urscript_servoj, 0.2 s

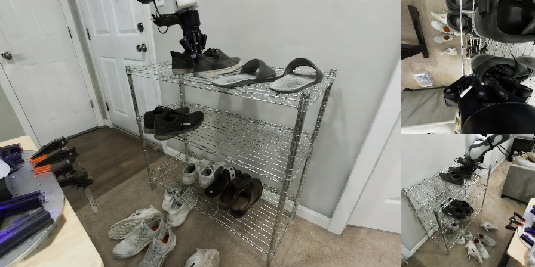R joints 7 27 -5 -98 -11 130 96, 692 -2 210, 10 -18 -98, 99 9 8, 18. Camera 118 -570 316, 63 62 -47, 69 -72 -3
servoj([0.1246, 0.4661, -0.0867, -1.7083, -0.1864, 2.2660, 1.6675])
rq_move(203)

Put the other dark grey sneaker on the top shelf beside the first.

servoj([0.1254, 0.4601, -0.0870, -1.7142, -0.1852, 2.2634, 1.6643])
rq_move(255)
